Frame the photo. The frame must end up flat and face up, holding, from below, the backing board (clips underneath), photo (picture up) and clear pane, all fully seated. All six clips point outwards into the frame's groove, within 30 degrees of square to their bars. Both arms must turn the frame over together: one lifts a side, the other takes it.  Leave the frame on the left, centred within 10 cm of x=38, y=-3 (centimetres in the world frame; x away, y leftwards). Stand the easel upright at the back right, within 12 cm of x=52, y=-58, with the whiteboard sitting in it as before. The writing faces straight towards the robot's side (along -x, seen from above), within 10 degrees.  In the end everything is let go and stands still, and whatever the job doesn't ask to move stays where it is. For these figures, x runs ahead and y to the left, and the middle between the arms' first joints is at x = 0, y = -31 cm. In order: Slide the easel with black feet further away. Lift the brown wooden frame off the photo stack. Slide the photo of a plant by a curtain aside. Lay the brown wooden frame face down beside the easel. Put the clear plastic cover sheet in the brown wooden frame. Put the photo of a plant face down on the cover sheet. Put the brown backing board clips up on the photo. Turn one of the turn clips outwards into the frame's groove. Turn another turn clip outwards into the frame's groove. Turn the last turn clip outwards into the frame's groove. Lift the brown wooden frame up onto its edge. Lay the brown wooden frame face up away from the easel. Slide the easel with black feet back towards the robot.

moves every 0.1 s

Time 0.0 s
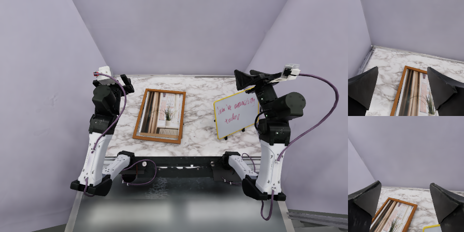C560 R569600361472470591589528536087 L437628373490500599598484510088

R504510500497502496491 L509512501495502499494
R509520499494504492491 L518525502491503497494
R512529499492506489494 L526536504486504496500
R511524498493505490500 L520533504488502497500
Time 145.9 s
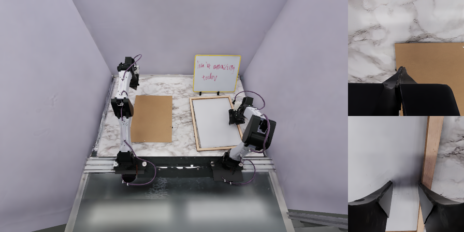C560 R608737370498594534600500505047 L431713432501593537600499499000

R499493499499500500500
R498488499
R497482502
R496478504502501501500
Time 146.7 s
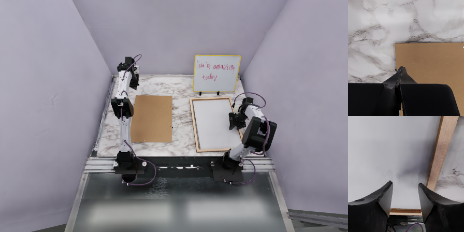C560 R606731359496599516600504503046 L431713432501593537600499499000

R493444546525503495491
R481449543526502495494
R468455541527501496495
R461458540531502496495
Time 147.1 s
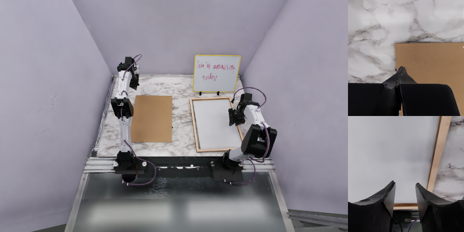C560 R600722361500597525600499504036 L431713432501593537600499499000

R471468537527503498500
R469474534527503498494
R467474538529504499495
R471475539528503499500
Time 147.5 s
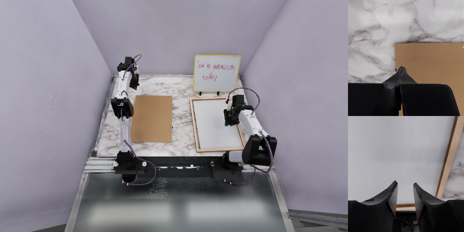C560 R590721359503595532600495505030 L431713432501593537600499499000

R464470541531502500495
R462468543533504501495
R468470542530504501500
R461468540530503503500
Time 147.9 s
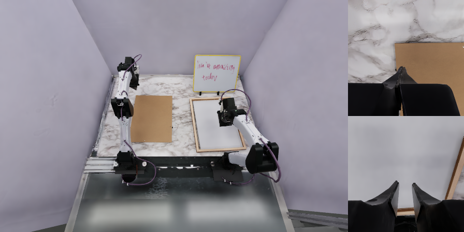C560 R581720359506591541599490507025 L431713432501593537600499499000

R458466541532504504500
R464468540530504505500
R455469537529503506500
R453469537529504507500
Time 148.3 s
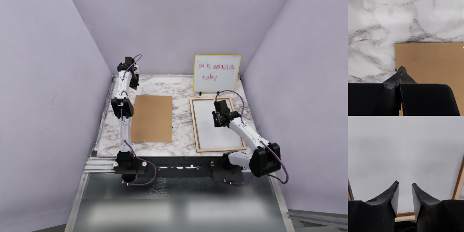C560 R573719360509586550599485507025 L431713432501593537600499499000

R457470536527504507500
R451474533524503508500
R455477533522505509500
R453479532520504509500
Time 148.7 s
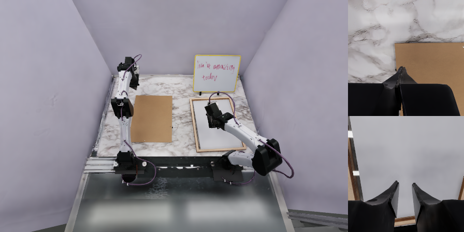C560 R565719360512583555598480508025 L431713432501593537600499499000

R451478532519502510500
R455475533519502511500
R457472535519502513500
R457469536520502514500
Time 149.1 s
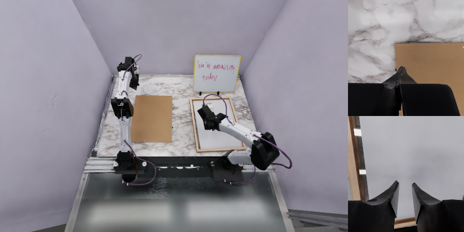C560 R561722359515583554596476510025 L431713432501593537600499499000

R457468536520502515500
R457469535519501515500
R458470534518501515500
R458470533518501515500
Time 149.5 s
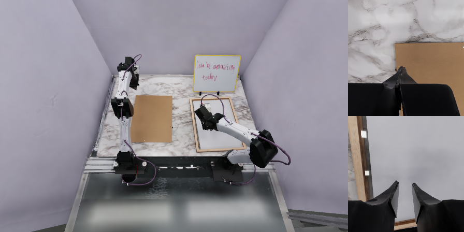C560 R558722359515582555596475510025 L431713432501593537600499499000

R458470533518500515500
R460470533517501515500
R463470533517501515500
R465470533517501515500
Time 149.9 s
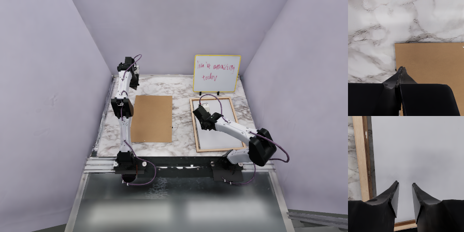C560 R556722360516582556596474511025 L431713432501593537600499499000

R466470531517501515500
R466470531517501515500
R466470531517501515500
R469473530516501515500
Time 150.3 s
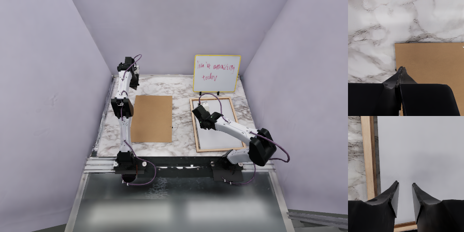C560 R553719362513579559597478510025 L431713432501593537600499499000

R475479525513501512500
R483486519510501509500
R487491513507500507500
R490494510505500505500
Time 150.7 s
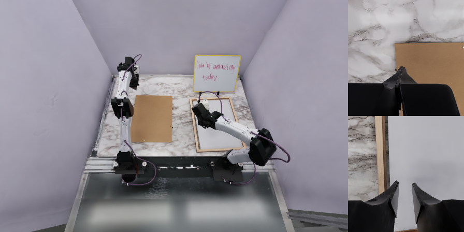C560 R549716366508575565598484507025 L431713432501593537600499499000

R493496507504500504500
R496497504502500502500
R498499502
hold
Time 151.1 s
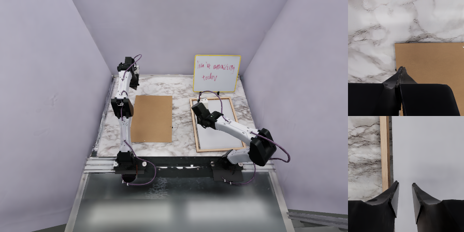C560 R547715368506574567599486506025 L431713432501593537600499499000

hold
hold
R496508493495500503507
R492515488491500507507
R489521484488499509513
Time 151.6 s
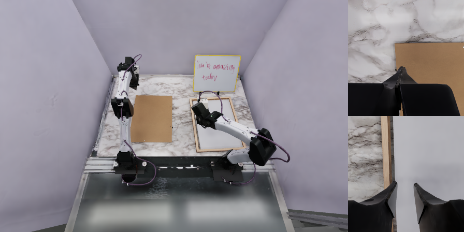C560 R546716368504575566599489506032 L431713432501593537600499499000

R488526480486499509509
R490529478484499509514
R491532476483499508509
R495534475483499507514
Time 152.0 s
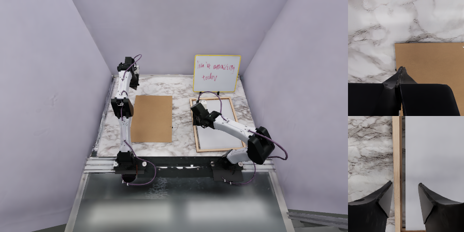C560 R542720365497580560600499507048 L431713432501593537600499499000

R499536474483500505509
R501529480487500504506
R500521486491500503500
R502519490494500502500
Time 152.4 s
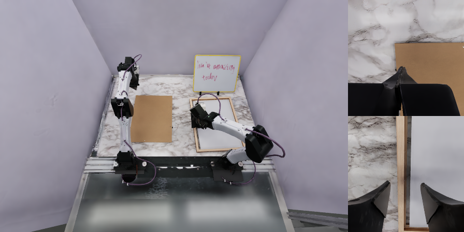C560 R540724361494584553600503507055 L431713432501593537600499499000

R503522491495500502500
R505527491494499501500
R506529490494499500500
R505528491494500500500
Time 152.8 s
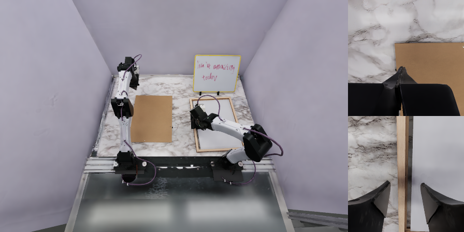C560 R540728361493585552600504507055 L431713432501593537600499499000

R506525492495500500500
R506521492495500500500
R506520491495500500500
R507520491495500500500
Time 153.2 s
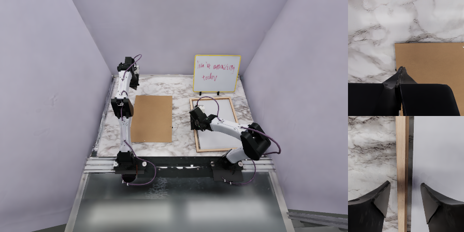C560 R539731361493585552600504507055 L431713432501593537600499499000

R507519490495500499500
R508519489495500499500
R508517490495500500500
R508518489495500499500
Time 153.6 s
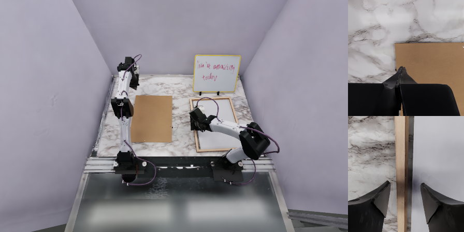C560 R540733361493585552600504507055 L431713432501593537600499499000

R509518488494500499500
R509516489494500499500
R509515489494500499500
R508514489495500499500
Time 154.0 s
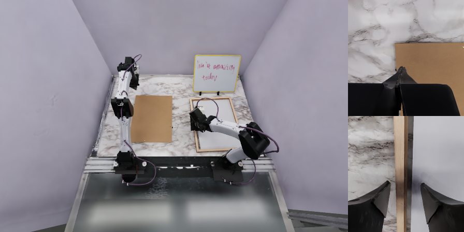C560 R540734361493585552600504507055 L431713432501593537600499499000

R508514489495500499500
R508514489495500499500
R508513489494500499500
R507511490495500499500
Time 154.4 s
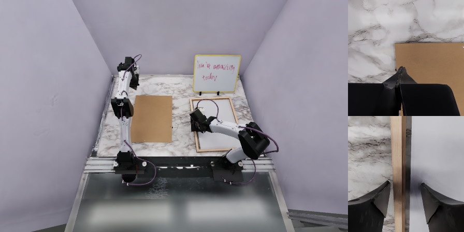C560 R541736359494586551600503507055 L431713432501593537600499499000

R504507494496500500500
R504505495
R504505495
R504505495
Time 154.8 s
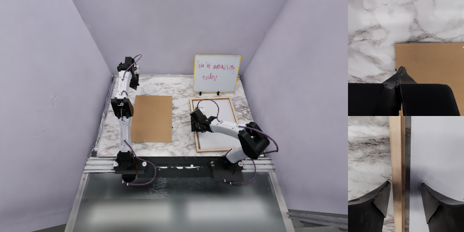C560 R541736359493586550600504507055 L431713432501593537600499499000

R504505495
R504505495
R504505495
R504505495
R504505495
R504505495
R504505495
R503505495
R503505495
R503505495498499499493
R502505495498499499493
R502504495498499499491
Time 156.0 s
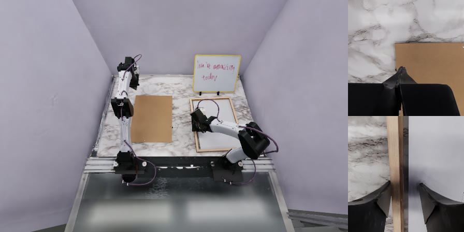C560 R542736359494586550600504506049 L431713432501593537600499499000

R500504495498499499495
R499504495498499499493
R498504495498499500495
R498504495498499500495
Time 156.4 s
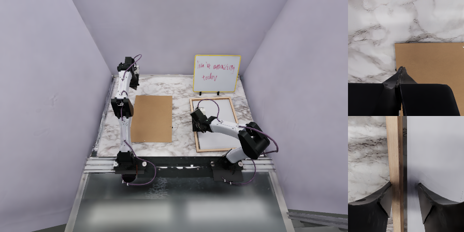C560 R542736359494586550600504506044 L431713432501593537600499499000

R498504495
R499504495
R500504495
R500504496498500499507
R501504496
R501504496
R501504496
R501504496
R501504496
R501504496
R501504496
R501504496
R501504496
R501504496
R500504496498500499505
R500504496
R499504496498500499490
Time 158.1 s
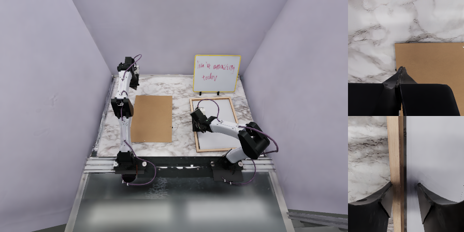C560 R541736359494586550600504506042 L431713432501593537600499499000

R499504496498500499504
R499504496498500499490
R500504496
R500504496
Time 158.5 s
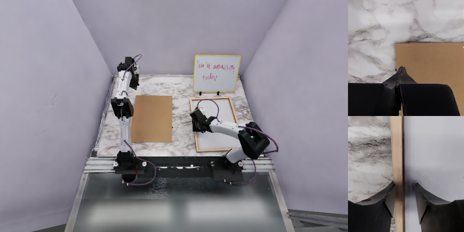C560 R540736359493586550600505506035 L431713432501593537600499499000

R501504496498500498500
R501504496497500498500
R502504496498500498500
R502504496498500498500
R502504496498500498500
R502504496498500498500
R502504496498500498500
R502504496498500498500
R502504496498500498500
R502504496498499498500
R502504496498499498500
R502504496498500498500
R502504496498500498500
R502504496498499498500
R502503496497499498504
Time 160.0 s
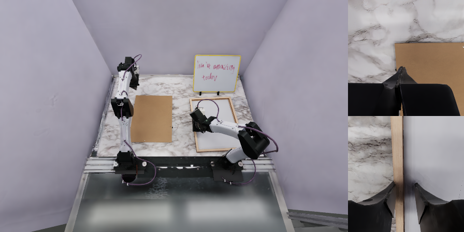C560 R540736359492586550600505506033 L431713432501593537600499499000

R501502496497499497500
R501501497497500497505
R502500497497500497500
R502499498498500497500
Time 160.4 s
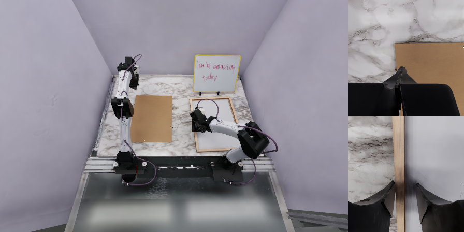C560 R540736359492586550600506506037 L431713432501593537600499499000

R502497498498500497500
R502495498498500497500
R501494499498500497500
R502493498498499496500
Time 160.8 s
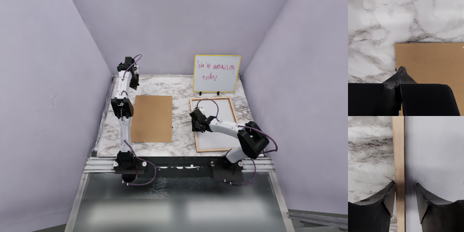C560 R540736359492587549600506506037 L431713432501593537600499499000

R503492497497499496500
R503487497498499496500
R503482497498499496500
R501473500499500497500
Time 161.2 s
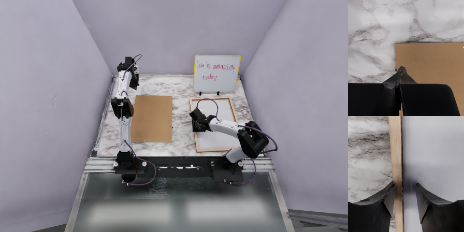C560 R541736357495589545600503506037 L431713432501593537600499499000

R498465504
R489455512505500503500
R483449518508501507500
R475451523511503514500
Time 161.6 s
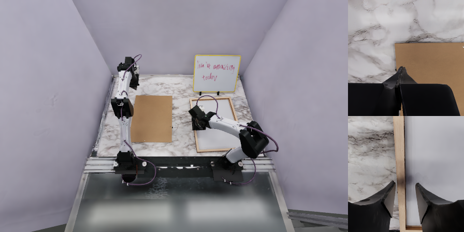C560 R539730358495590543600503505038 L431713432501593537600499499000

R469454526513506520500
R466459527514507525500
R462460532516508528500
R459460535517508530500 L500498506502500500500
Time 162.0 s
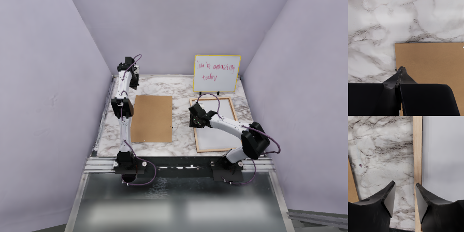C560 R532726362483586548598520500038 L431713432501593537600499499000

R460463534517508531500 L500496512505500501500
R462465533516508531500 L499506511505500501500
R463464534516508531500 L498524505500500501500
R462462536516507532496 L498537501
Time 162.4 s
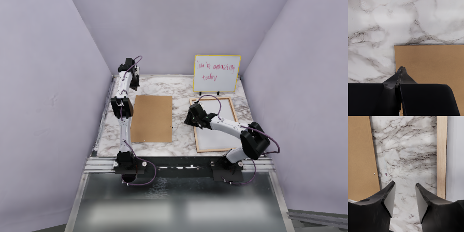C560 R523724367467576556590542495037 L431719432501594535600499499000

R460461537517507533500 L497527506504501500500
R461464537516506532500 L496519510507501501500
R462465536515505532500 L496514513509501501500
R464467535515504530500 L495514513509501501500
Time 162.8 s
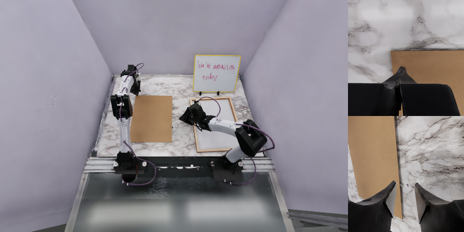C560 R514723373453563562577563493034 L431731430501594533600499499000

R466468534516504530500 L495520508506501501500
R468473532516503528500 L495515506505501501500
R470476530515502527500 L495508508505501501500
R474485528514502523500 L495506507504501501500
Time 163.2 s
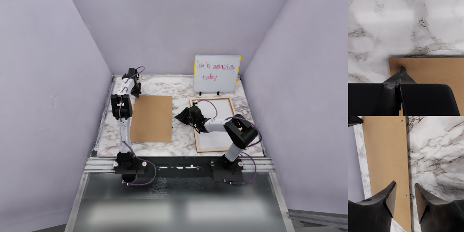C560 R506727377444552565564577494034 L431736431501594535600499499000

R479489526513502520500 L496510504
R484484523513502516500 L496510502
R488483520512502513500 L496510501
R489479518513502511500 L496510501
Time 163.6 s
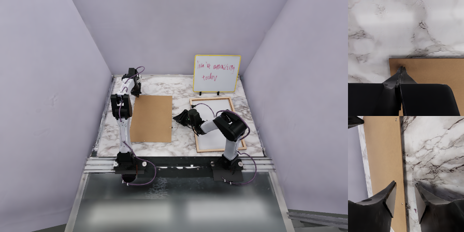C560 R503734379440546566557582494034 L431736431501593536600499499000

R490481517512502510500 L496510500
R492486515510502508500 L496510500
R493488513509502506500 L496510500
R495491511507501504500 L496510500
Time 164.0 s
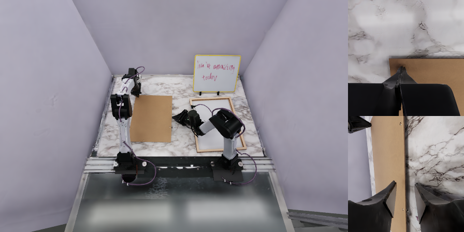C560 R502734381438540568552586497034 L431736432501593538600499498000

R497494509506501503500 L496510499
R498496507505501501500 L496509499
R498498507504501500500 L497507498
R499502506503501499500 L497506497
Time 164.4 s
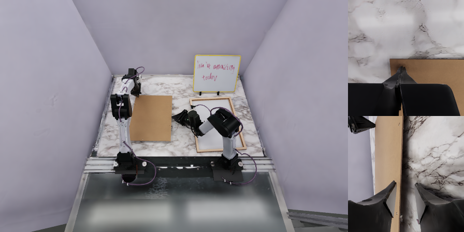C560 R501734381437537568549587498034 L430737432502592539600499497000

R500503505503501499500 L498507497
R500503505502501498500 L498507497
R501503504502501497500 L498507497
R501503504502501497500 L498506497
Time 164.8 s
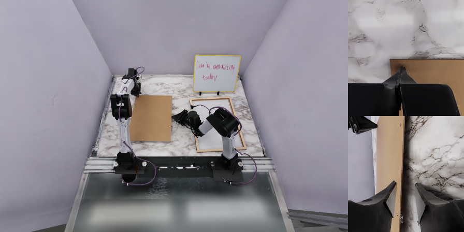C560 R500734382437535569548588499034 L430737432502592539600499497000

R502503504501501497500 L498506497
R502503504501501497500 L498506497
R502503504501501496500 L498506497
R502503504501501496500 L498506497
R502503503501501496500 L498506497
R502503503501501496500 L498506497
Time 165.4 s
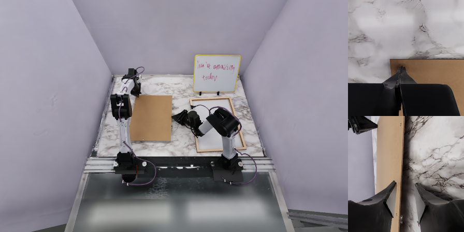C560 R500734382436535569548588499033 L430737432502592539600499497000

R501503503501501497500 L499505497
R501503503501501497500 L499505497
R502503503 L499505497
R502503502 L499505497
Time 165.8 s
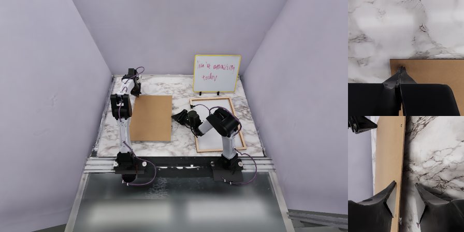C560 R500734382437535569549587501033 L430737432502592539600499497000

R502503501 L499505497
R502503501 L499505497
R502503501 L499505497
R502503501 L499505497
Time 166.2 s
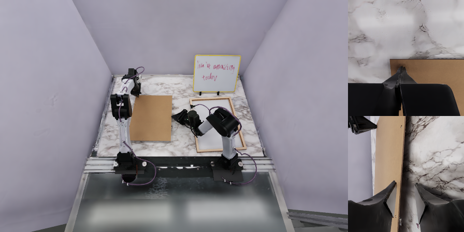C560 R500734383437535569549587501033 L430737432502592539600499497000

R502503500 L499505497
R502503500 L499505497
R501503499 L499505497
R501502499 L499505497
R501503499 L499505497
R502503500 L499505497
R497503501499502499500 L499505497
R492504502498503499500 L499505497
R486502503499502500500 L499505497
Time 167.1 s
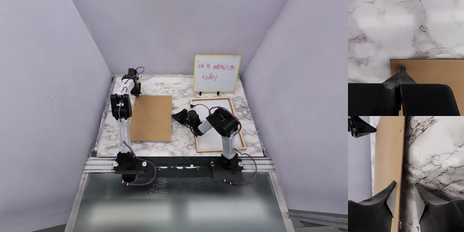C560 R500734384440535572550586500033 L430737432502592539600499497000

R481501501 L499505497
R475493498500498506500 L499505497
R471484495501496511500 L499505497
R476478493501495519500 L499505497
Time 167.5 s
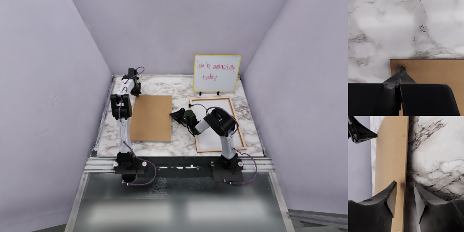C560 R497734387443534575549587498033 L430737432502592539600499497000

R482473492501494526500 L499505497
R487475491501494527500 L499505497
R490478489501493524500 L499505497
R492480488501492521500 L499505497
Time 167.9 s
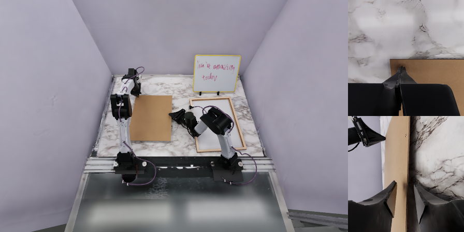C560 R495734387440526576537593497033 L430737432502592539600499497000

R492482488500491518500 L499505497
R492483488500491515500 L499505497
R492484488501491512500 L499505497
R492485488501492510500 L499505497
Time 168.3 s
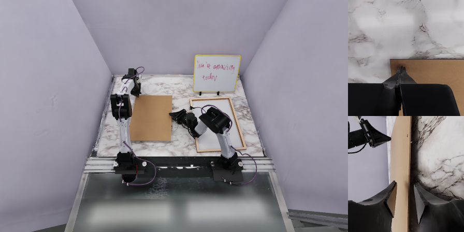C560 R496733387438522576530595496033 L430737432502592539600499497000

R492485488502492509500 L499505497
R492486488501492508468 L499505497
R491486488502492508468 L499505497
R491482490502492508479 L499505497
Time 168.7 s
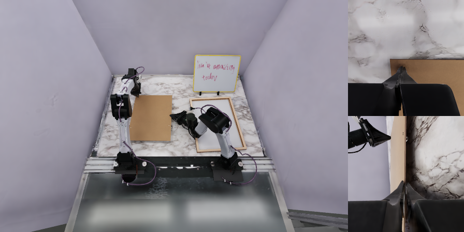C560 R496734386438522575528596495005 L430737433502592539600499497000

R491483491503493507500 L499506497
R492483492504493506500 L499505497
R492484492504493505500 L499505497
R493485495504494504496 L499506497
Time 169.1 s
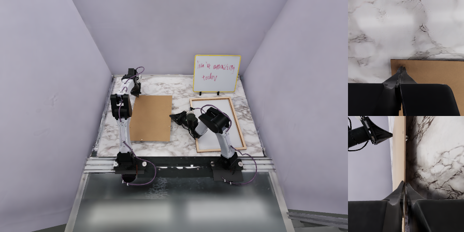C560 R495733385435521573525597494005 L430737432502592539600499497000

R494486497504495503496 L499506497
R495487499504497502496 L499506497
R497488501504499502497 L499506497
R497489501504499502497 L499506497
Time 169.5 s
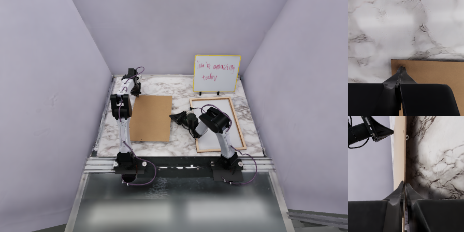C560 R495733384433521571524597495004 L430737432502592539600499497000

R497489501504500501497 L499506497
R497490501504500501497 L499506497
R498490502504500501497 L499506497
R498491502504500501497 L499506497
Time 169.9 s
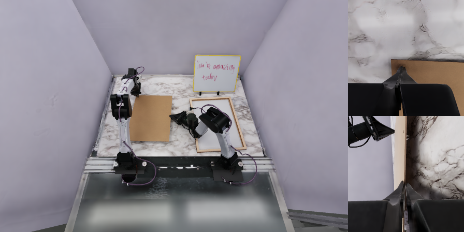C560 R495732384433520571524597496004 L430736432502592539600499497000

R498491502503500501497 L499506497
R498492502503500501497 L499506497
R498492502 L499506497
R498493502 L499506497
